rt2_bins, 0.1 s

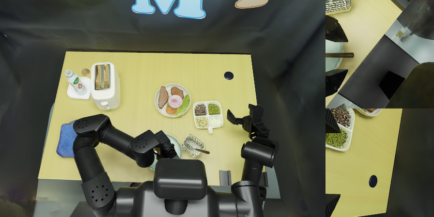R 481 -329 132, 78 24 -58, 29 -96 1, 108. L 150 5 133, -22 -17 -96, -61 79 0, 54. Camera 14 31 1256, 37 2 -93, 3 -100 -1

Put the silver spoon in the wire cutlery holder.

0 128 128 128 128 128 128 0 128 127 121 128 128 128 165
